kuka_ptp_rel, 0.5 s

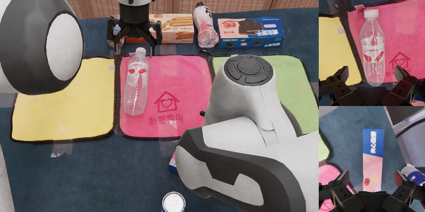R joints 7 -24 26 -171 20 147 85, 274 -104 125, 0 0 -100, -90 43 1, 85. L joints -3 36 -15 -91 7 108 -56, 592 78 129, -30 5 -95, -16 -99 0, 85. Camera -1 31 813, 52 -2 -85, -4 -100 0

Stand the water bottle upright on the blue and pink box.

R: PTP_REL {A1 -0.21, A2 2.09, A3 0.68, A4 -0.23, A5 0.14, A6 2.34, A7 1.37}
L: PTP_REL {A1 -0.30, A2 1.46, A3 0.55, A4 0.40, A5 -0.90, A6 0.61, A7 -2.40}
